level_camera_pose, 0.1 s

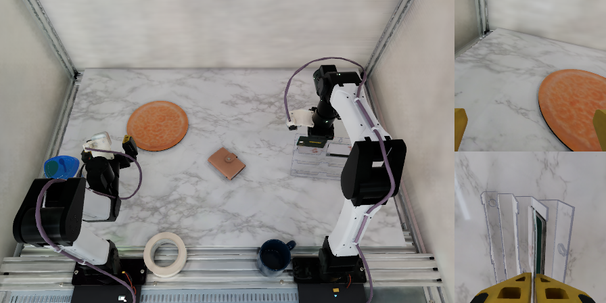R 273 811 527, -2 100 3, 11 -3 99, 1. L -348 837 523, -19 18 96, 97 -13 21, 93. Camera 944, 1 86 51, 100 -1 0
R568703382498600503511497599001 L413709381481518596597487521093

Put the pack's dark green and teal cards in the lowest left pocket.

R569698379500600502510498600000
